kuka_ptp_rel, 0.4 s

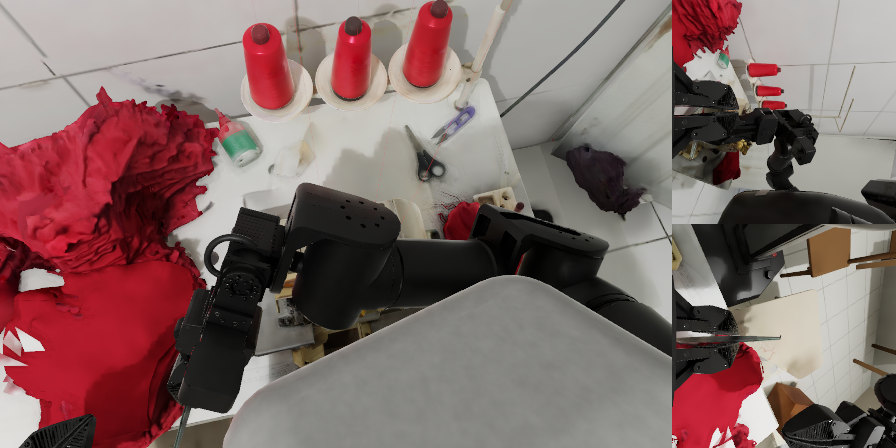R joints -42 -7 69 -113 14 19 86, 155 213 214, -48 49 -73, 41 86 31, 8. L joints 72 5 53 -135 49 -12 -79, 148 291 324, 64 -76 -9, -77 -64 0, 0. Camera 148 31 856, 29 -6 -95, -19 -98 0

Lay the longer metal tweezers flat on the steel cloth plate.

R: PTP_REL {A1 -14.60, A2 3.76, A3 14.95, A4 5.95, A5 5.12, A6 8.72, A7 5.01}
R: GRIP(0.0)
